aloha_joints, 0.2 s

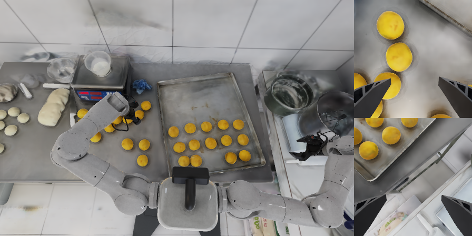R joints -24 10 22 -63 29 1 89, 284 -607 155, 27 34 -90, 79 -61 0, 89. L joints -52 -39 74 -97 -86 41 -29, 439 322 100, 16 -15 -98, -67 -74 0, 86. Camera -14 49 1135, 41 1 -91, 5 -100 1
[-0.905, -0.675, 1.293, -1.688, -1.509, 0.720, -0.512, 0.96, -0.413, 0.181, 0.376, -1.101, 0.512, 0.022, 1.560, 0.99]

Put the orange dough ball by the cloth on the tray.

[-0.660, -0.876, 1.161, -1.397, -1.571, 0.686, -0.608, 0.97, -0.413, 0.181, 0.376, -1.101, 0.512, 0.022, 1.560, 1.00]
